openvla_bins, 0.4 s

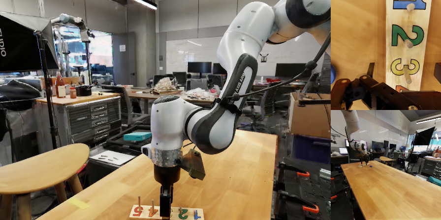R 6 306 590, 0 98 21, -9 21 -97, 88. Camera 435, 0 -98 -21

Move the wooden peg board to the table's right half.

128 128 128 128 128 128 254
